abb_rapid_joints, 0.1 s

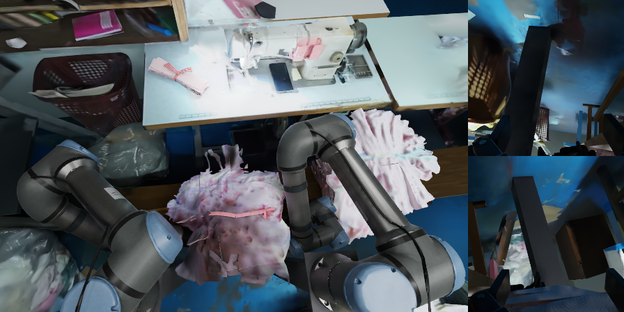R joints -75 -191 -129 31 150 84, 133 -151 -273, -39 80 -46, -92 -29 27, 88. L joints -40 -195 -111 -193 -67 149, 133 79 -296, -15 -79 -60, 98 -7 -17, 87. Camera 95 22 792, 38 -4 -92, -4 -100 3
T_ROB_R: MoveAbsJ [-75.1,-191.0,-129.5,30.7,150.2,84.2], vmax, fine, tool0;
T_ROB_R: g_MoveTo 87.6;
T_ROB_L: MoveAbsJ [-40.3,-195.3,-111.2,-193.2,-67.2,149.0], vmax, fine, tool0;
T_ROB_L: g_MoveTo 87.0;

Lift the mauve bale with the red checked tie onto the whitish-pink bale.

T_ROB_R: MoveAbsJ [-75.5,-190.9,-129.6,30.2,150.1,83.3], vmax, fine, tool0;
T_ROB_L: MoveAbsJ [-39.9,-195.7,-111.5,-192.9,-67.3,149.3], vmax, fine, tool0;
T_ROB_L: g_MoveTo 87.4;
